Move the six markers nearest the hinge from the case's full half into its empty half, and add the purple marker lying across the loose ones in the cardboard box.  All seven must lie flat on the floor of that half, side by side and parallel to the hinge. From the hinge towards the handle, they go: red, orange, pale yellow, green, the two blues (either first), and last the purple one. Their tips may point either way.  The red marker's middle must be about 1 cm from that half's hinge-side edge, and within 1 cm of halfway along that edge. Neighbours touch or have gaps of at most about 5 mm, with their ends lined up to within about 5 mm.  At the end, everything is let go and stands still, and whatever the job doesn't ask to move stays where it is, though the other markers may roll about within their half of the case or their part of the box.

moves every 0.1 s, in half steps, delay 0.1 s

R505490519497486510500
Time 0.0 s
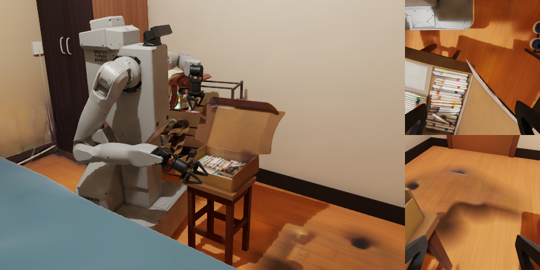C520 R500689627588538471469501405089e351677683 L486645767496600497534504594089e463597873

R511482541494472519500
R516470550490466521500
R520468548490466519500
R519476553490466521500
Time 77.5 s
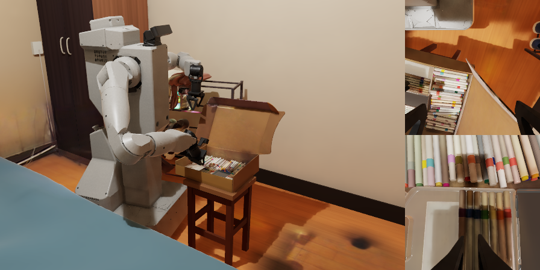C520 R497704701533584543580499440014e421639588 L486645767496600497534504594089e463597873

R492502503
R496502501
hold
hold
R499468485491500505540
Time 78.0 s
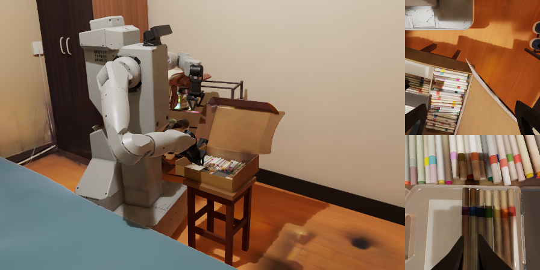C520 R496705701532584543580500440014e421638588 L486645767496600497534504594089e463597873

R502436471484500510540
R511410466484500510540
R525406459483500506540e588374462
R512440464486500507531e574392469
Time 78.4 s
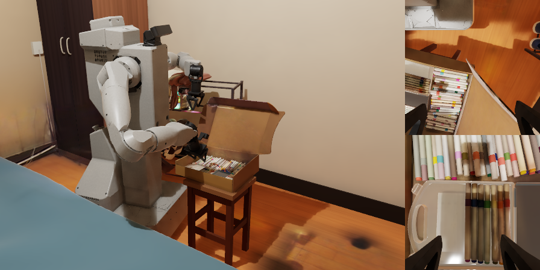C520 R495696698526589538581502441067e425634586 L486645767496600497534504594089e463597873

R515450471489500504515e556416478
R511462479492500501500e539438484
R514472486495500498500e523462492
R512484493
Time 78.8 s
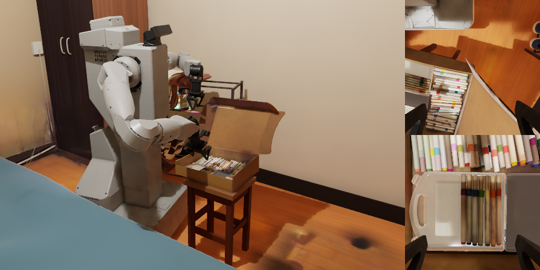C520 R495691694522592533580502441089e432623583 L486645767496600497534504594089e463597873

hold
hold
hold
hold
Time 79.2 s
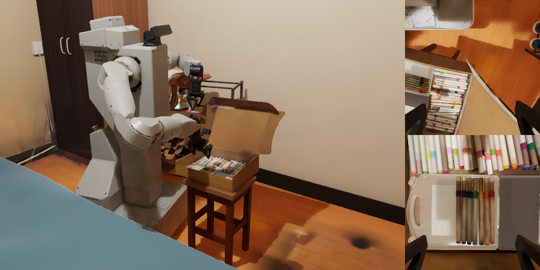C520 R496689694523592532580500441089e433621582 L486645767496600497534504594089e463597873

hold
hold
hold
hold
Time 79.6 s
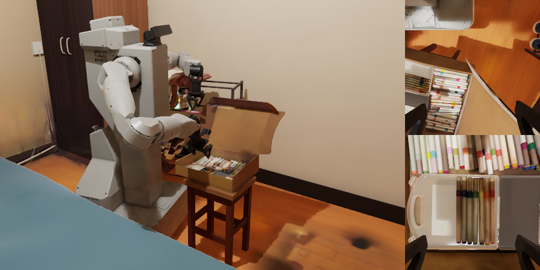C520 R496689694523592532580500441089e433621582 L486645767496600497534504594089e463597873

hold
hold
hold
hold
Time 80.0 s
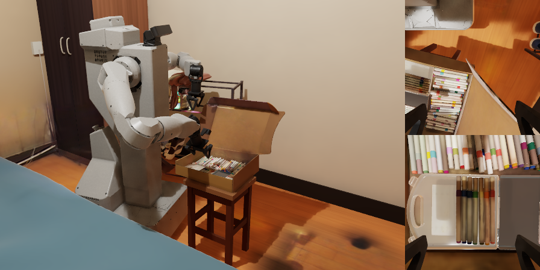C520 R496689694523592532580500441089e433621582 L486645767496600497534504594089e463597873

hold
hold
hold
hold
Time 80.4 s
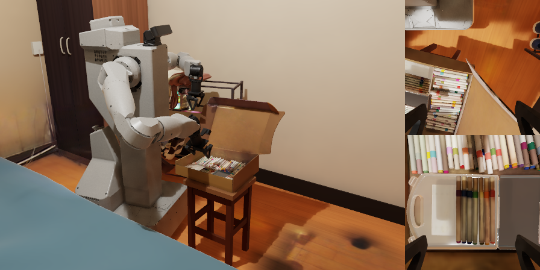C520 R496689694523592532580500441089e433621582 L486645767496600497534504594089e463597873

done
